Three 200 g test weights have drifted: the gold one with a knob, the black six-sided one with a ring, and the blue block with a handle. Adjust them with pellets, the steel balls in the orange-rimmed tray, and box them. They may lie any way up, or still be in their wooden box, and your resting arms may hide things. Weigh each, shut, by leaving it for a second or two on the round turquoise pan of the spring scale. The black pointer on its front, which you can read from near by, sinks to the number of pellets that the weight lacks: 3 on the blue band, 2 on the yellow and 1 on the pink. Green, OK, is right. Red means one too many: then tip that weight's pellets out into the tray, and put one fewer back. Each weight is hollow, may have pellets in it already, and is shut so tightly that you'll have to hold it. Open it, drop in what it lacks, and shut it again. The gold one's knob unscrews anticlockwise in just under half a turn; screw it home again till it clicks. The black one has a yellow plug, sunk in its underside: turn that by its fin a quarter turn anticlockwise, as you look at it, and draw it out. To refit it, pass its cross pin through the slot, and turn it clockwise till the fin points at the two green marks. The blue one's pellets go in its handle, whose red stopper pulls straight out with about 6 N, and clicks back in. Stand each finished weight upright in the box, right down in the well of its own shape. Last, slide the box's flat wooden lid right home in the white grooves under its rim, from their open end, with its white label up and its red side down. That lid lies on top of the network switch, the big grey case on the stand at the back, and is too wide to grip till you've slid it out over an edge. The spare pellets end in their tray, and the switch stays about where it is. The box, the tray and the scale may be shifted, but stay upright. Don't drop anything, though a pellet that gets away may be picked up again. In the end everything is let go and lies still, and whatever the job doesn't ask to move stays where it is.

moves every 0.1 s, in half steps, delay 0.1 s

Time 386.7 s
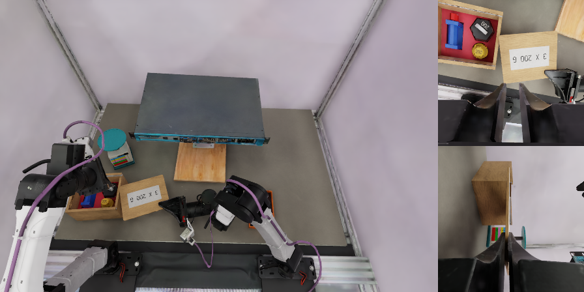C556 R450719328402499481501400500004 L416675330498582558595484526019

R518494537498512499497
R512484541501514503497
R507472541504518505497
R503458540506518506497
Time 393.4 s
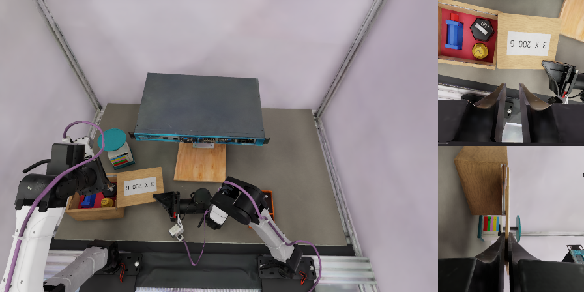C556 R444716335400496494504400494004 L416675330498582558595484526019

R504520505495498493497
R506520506495498493497
R506518506495498493497
R504516505497498494497
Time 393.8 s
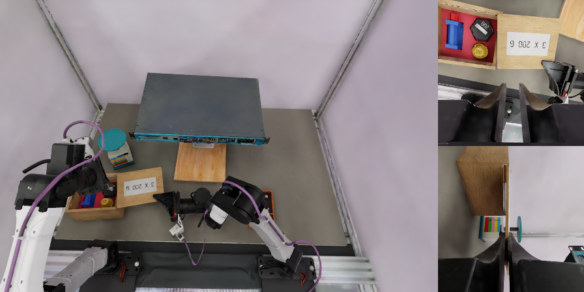C556 R444717335400497493503400495004 L416675330498582558595484526019

R502512501
R500512500
R500510500
R500510500
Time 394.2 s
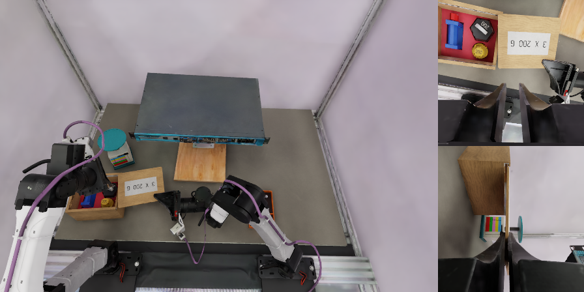C556 R444717335400497492503400495004 L416675330498582558595484526019

R500510500
R500510500
R501510498
R501510498
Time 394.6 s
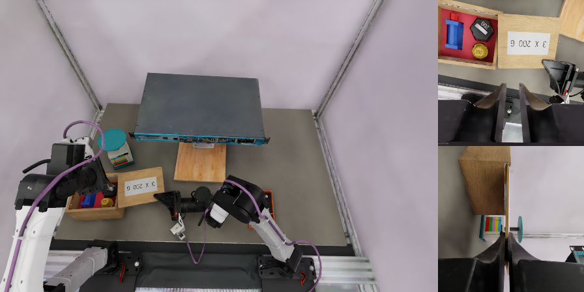C556 R444717335400498492503400495004 L416675330498582558595484526019

R501510498
R501510498
R501510498
R501508498
R501508498
R501508498
R501508498
R501508498
R501506498
R508502498
R517498498497502498497
R524496497495504497497
R531496497495504497497
R527496497495506497497
R522490498500510500497
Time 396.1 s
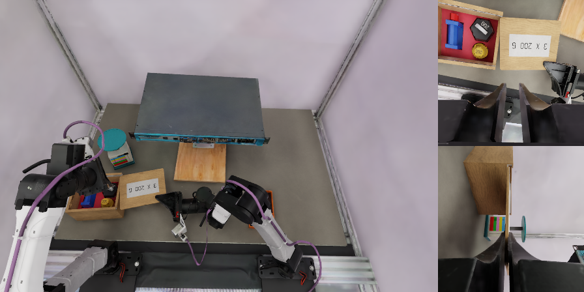C556 R446718334400501492499400498004 L416675330498582558595484526019

R513486498501512503497
R506486497501514503497
R498458499511514513497
R490436494518512521497
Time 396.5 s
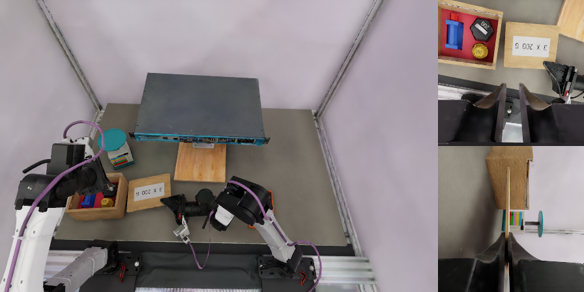C556 R449725334401511497489401508004 L416675330498582558595484526019

R487428490520510522497
R488422493520510525497
R489420496520512525497
R489416496522512526497
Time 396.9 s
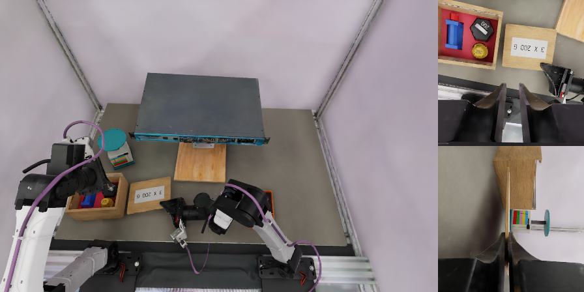C556 R449728332401514501486402510004 L416675330498582558595484526019

R489414496521512528497
R486412497521512528497
R488410500523510529497
R491406504522506530497
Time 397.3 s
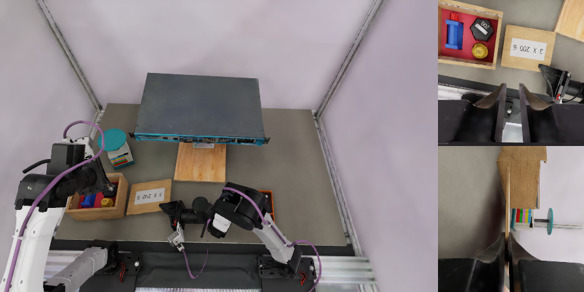C556 R448729330401516505484402511004 L416675330498582558595484526019

R493406505522504530497
R493406505522502530497
R493406505524502531497
R491404504524502531497
